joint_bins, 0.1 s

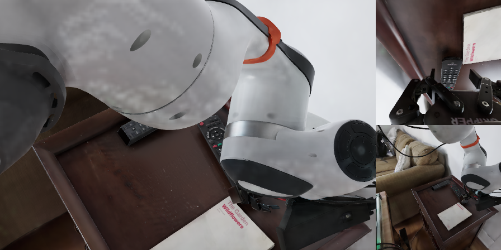R joints -24 44 12 -105 30 141 -122, 614 -66 59, 6 45 -89, -99 15 1, 75. Camera 274 -375 784, 33 53 -78, 85 -53 0

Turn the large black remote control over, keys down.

128 130 128 129 128 129 127 218
